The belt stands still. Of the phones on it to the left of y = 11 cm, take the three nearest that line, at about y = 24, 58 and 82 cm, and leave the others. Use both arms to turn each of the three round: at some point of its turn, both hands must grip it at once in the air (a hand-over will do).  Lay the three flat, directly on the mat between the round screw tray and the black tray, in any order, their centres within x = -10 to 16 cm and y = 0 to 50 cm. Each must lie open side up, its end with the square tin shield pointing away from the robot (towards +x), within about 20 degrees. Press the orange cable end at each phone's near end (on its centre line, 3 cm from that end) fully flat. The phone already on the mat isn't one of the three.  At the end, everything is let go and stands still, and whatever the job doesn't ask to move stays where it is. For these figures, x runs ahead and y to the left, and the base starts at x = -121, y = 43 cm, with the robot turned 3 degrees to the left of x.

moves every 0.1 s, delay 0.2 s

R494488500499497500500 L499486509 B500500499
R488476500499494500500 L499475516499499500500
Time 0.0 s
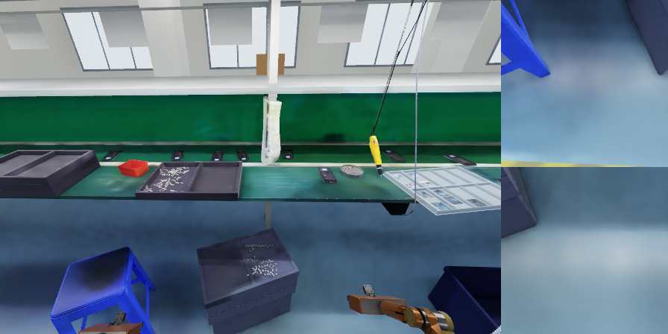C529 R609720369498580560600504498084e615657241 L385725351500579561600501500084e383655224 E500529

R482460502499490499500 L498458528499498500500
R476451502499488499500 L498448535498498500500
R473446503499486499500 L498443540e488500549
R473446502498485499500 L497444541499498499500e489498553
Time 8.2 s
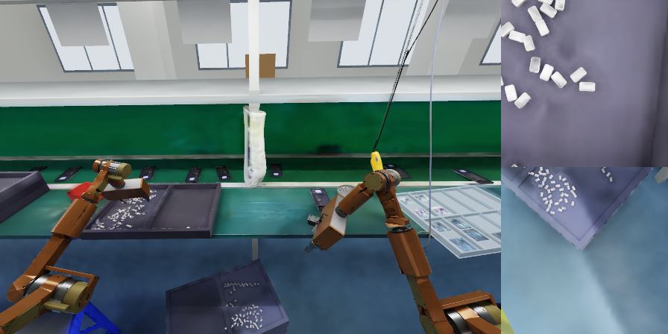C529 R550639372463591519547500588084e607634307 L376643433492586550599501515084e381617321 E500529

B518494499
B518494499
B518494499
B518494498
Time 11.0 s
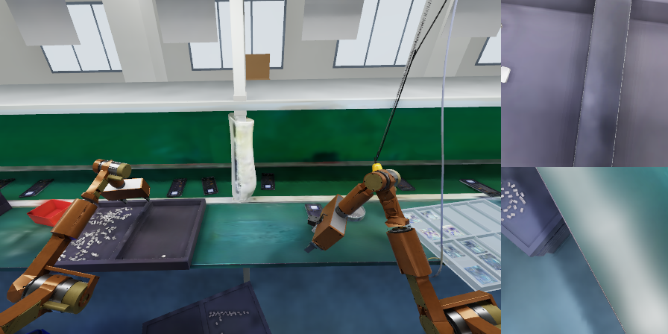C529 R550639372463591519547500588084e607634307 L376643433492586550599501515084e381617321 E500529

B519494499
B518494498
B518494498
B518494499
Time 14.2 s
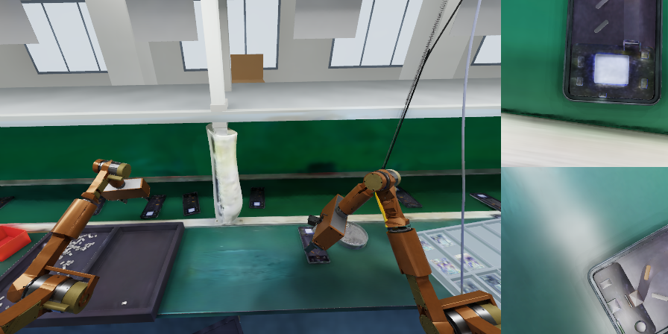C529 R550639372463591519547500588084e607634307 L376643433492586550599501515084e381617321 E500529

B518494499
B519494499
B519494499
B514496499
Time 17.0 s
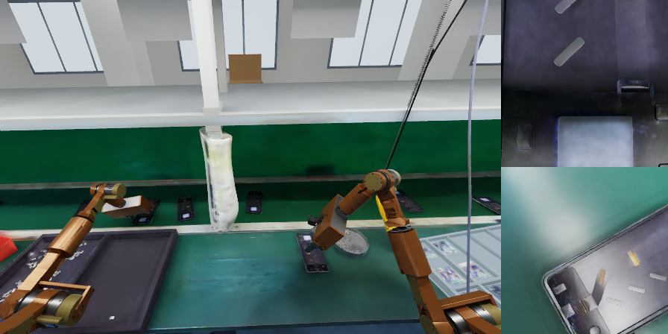C529 R550639372463591519547500588084e607634307 L376666435506585552599487510084e379623315 E500529

L503504500499500510500
L501504500499501506500
L501502500500500503486
L501501500500500501486
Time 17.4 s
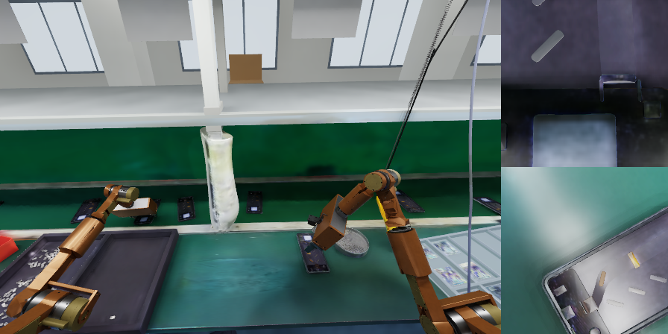C529 R550639372463591519547500588084e607634307 L378667435495586551599500510084e382624316 E500529

L500501500500500500491
L500501500500500500491
L500501500500500500491
hold
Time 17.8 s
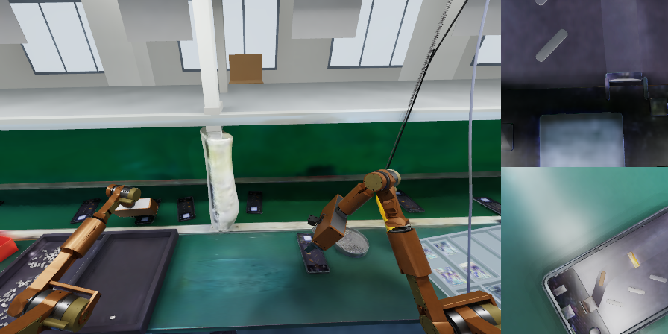C529 R550639372463591519547500588084e607634307 L379667435494586551599501510080e383624316 E500529

R498500497500499500500 L501492500
R495500495 L501483500
R492500493500497500500 L501465499
R491500491500496500500 L501450500
R490500490500496500500 L514460480500508500490
R488500489500495500500 L527477457500515500490
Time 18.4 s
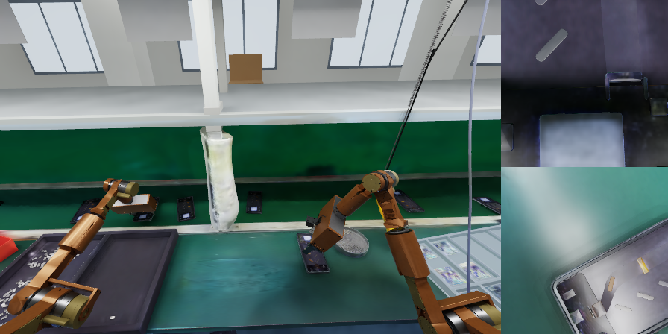C529 R548639370462591519545500589084e606634307 L379659434494587549599501510080e382623316 E500529

R486500486500494500500e485503495 L532492445500517500490
R484500485500494500500e483504494 L533501443500517500490
R482501484499494500500 L535503442500518500490
R482500484500494500500 L536503442500518500490
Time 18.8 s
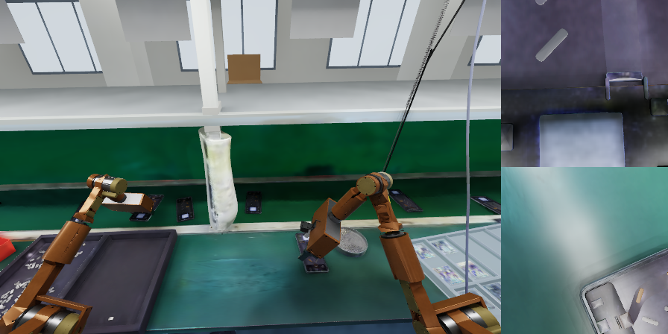C529 R542639364461591516537500593084e602635306 L389649417504586550599501490080e380630309 E500529

R482500484500493500500 L539503445500520500490
R483500483500493500500 L543502448500522500490
R482501484500494500500 L549502454499523500490
R481502485500494500500e483503493 L554503459499524500490
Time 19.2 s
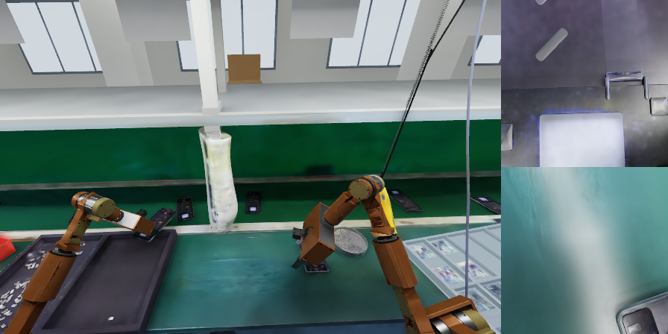C529 R535639358460591512529500596084e597636304 L406649393518586547592502461080e379640296 E500529

R482503486500494500500e482503492 L558502466500525499490
R482505487500495500500 L561502471500526499490
R484507491500496500500 L563502474500527500490
R486508493499497500500 L564501475500527500490
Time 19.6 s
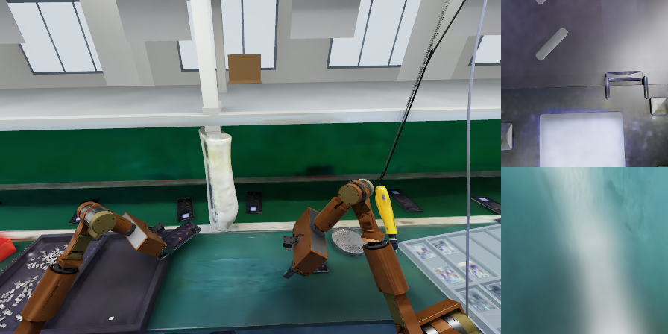C529 R527640352459591508520500598084e591637302 L429651377534587537572501430080e383643291 E500529

R489507496499498500500 L563500477500526499490
R490507497 L563501477500527499490
R492507499e491503492 L563501477500527500490
R494506500e492503493 L564500476500527500490
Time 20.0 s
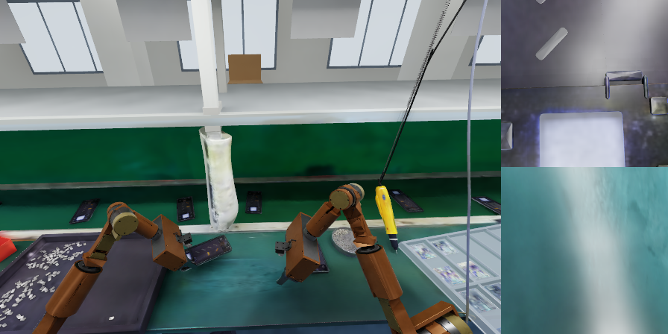C529 R522643349459591506516501599084e588638300 L456651366546586520538501408080e391642295 E500529

R496505500 L563499477500526499490
R497504500 L561500477500525499490
R497504500 L548499482500520500490
R497504500 L536499487500515500490
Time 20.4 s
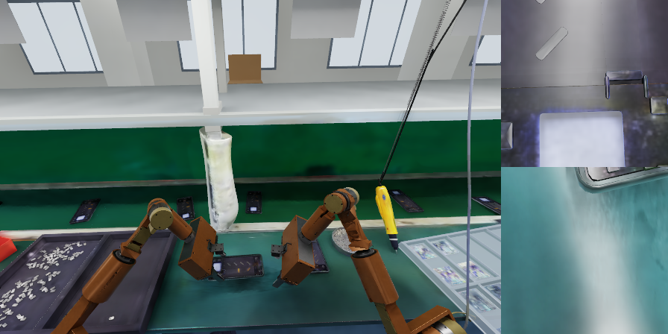C529 R519645349459591506516501599084e586638298 L482652356551586500499500400080e403638301 E500529

R499502500 L519499494500508500490e506492508
L505499499e497496505
hold
hold
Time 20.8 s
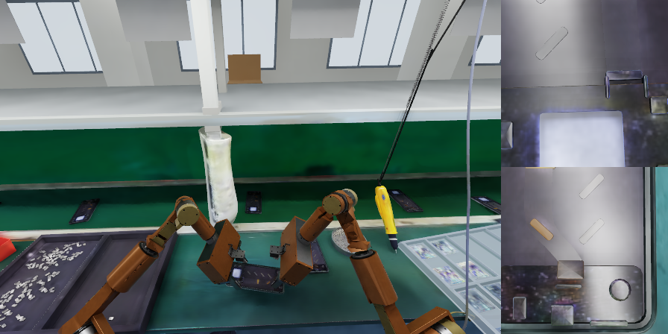C529 R519646349459591506516501599084e586639297 L495653351549586490481500402080e411634305 E500529

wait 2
R496508494507499499500
R492516489514499499500
R495517491513500498500
R499513497511500498500
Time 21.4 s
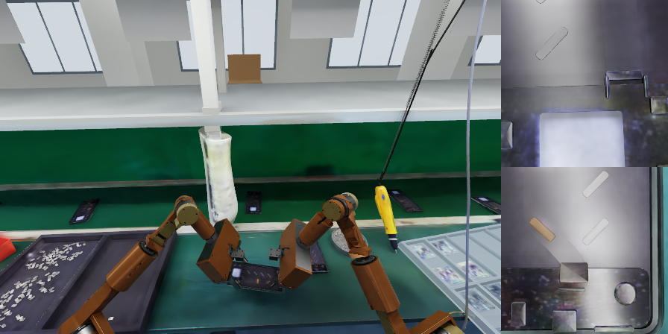C529 R518648348460591512516493599084e587641294 L494653352549586490481500402080e410633306 E500529

R501507506505500499500
R502503512
R502503509491501502500
R501505503484500503500
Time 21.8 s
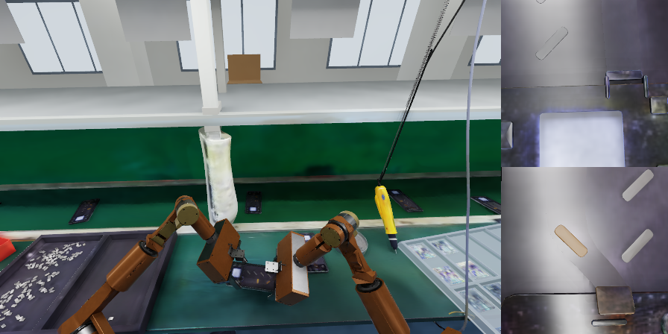C529 R516653347461589522514482597084e590645288 L494653352549586490481500402080e410633306 E500529

R499503499487500502500
R499501497493500501500
R499500497497500501486
R500500499499500500486
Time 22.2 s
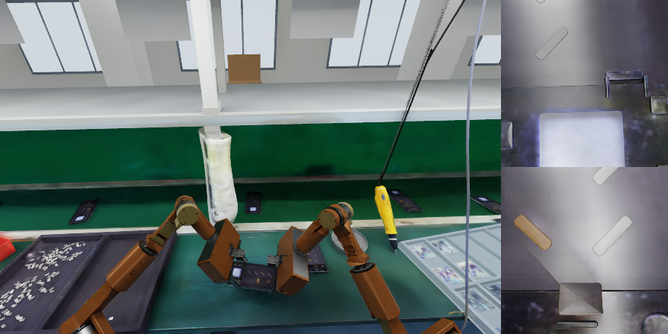C529 R517655349459591508515498599084e588642292 L495653352550586491481500402080e410633306 E500529

R500500500500500500492
R500500500500500500492
R500500500500500500492
hold
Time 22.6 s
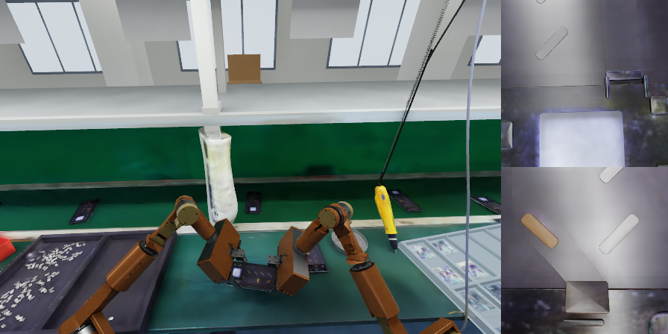C529 R517655348459591506515500599079e588642292 L495652352550586490481500402080e410633306 E500529

R500500500500500500460 L500500500500500499514
L500500500500500500506
L490489502
L480477504500499500500
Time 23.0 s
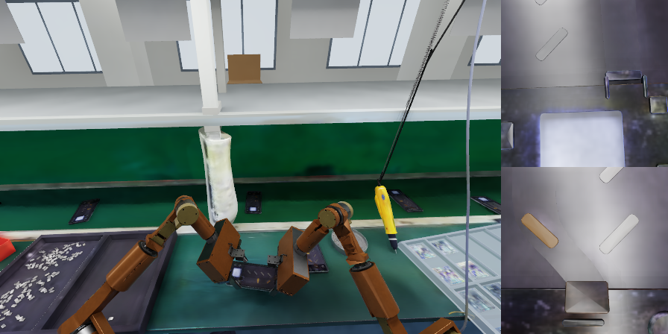C529 R517655348459591506515500599079e588642292 L495652352550586490481500402084e410633306 E500529

L465478519500489499500e475496507
L455484532500479499500e468500503
R497501499500508500490 L450492541501473499500
R495502498500515500490 L451499543500470499500
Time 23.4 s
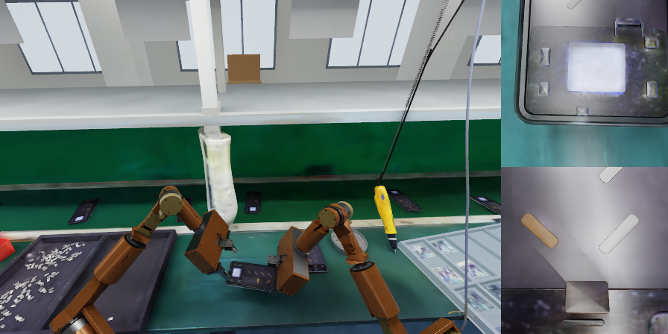C529 R517655348459591506515500599079e587642292 L484644357551586496491500400085e404632308 E500529

R491504497500522500490 L450501544500469499500
R489504496500528501490 L451501543500469499500
R488504494500529501490 L453502543500469499500
R488505494500530500490 L454502543501470499500
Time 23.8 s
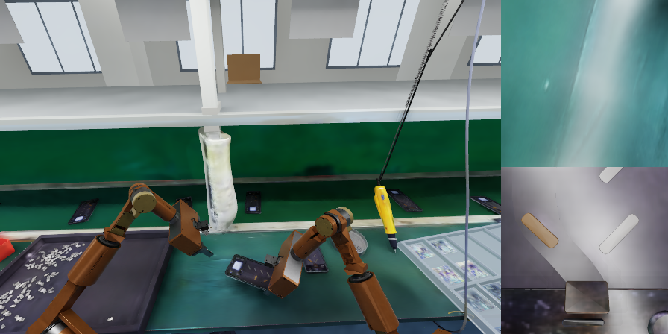C529 R515656348462591517542500591079e583644286 L464643375549585519535500406085e393634306 E500529

R488504495501530500490e484502484 L460503543501470499500
R487504494501530500490e487500489 L465504542501469499500
R488504495500530500490 L471505542501469500500
R488503495500530500490 L475507541501470500500
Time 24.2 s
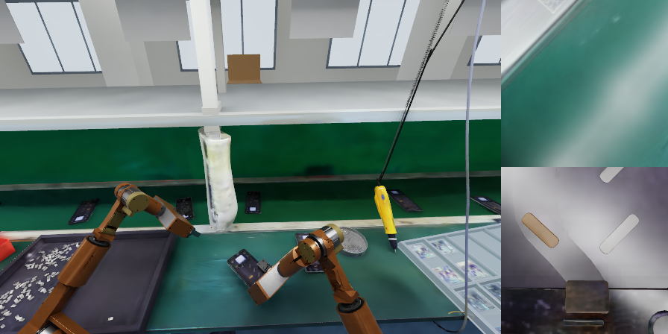C529 R510658346474591532578500563079e575646277 L445644394536584540574501432085e390634305 E500529

R488504494501530500490e480493496 L480506541501470499500
R488504494501529500490e483492503 L483507541501470499500
R492512498501521499490 L486507541501470500500
R493522498500514500490 L486507540501470500500
